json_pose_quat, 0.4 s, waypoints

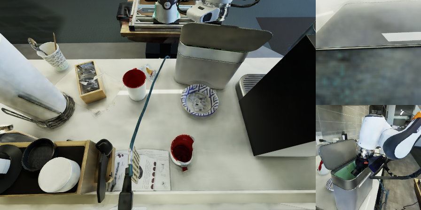R 538 146 101, 24 -3 -97, 17 99 1, 6. Camera 982 5 557, -46 -3 -89, -6 100 0
{"arm": {"position": [0.538, 0.146, 0.101], "rotation": [0.124, 0.085, 0.989, -0.005], "gripper": 0.006}}

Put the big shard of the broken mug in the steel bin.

{"arm": {"position": [0.545, 0.142, 0.087], "rotation": [0.125, 0.073, 0.989, -0.008], "gripper": 0.000}}
